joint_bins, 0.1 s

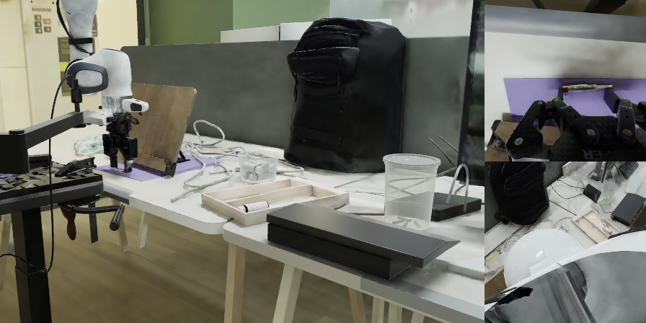R joints -28 26 3 -155 2 181 -30, 342 -162 14, 0 0 -100, -4 100 0, 70. Camera -435 -1421 337, 70 68 -21, 70 -72 0

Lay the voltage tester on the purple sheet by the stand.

128 129 128 129 128 129 128 102
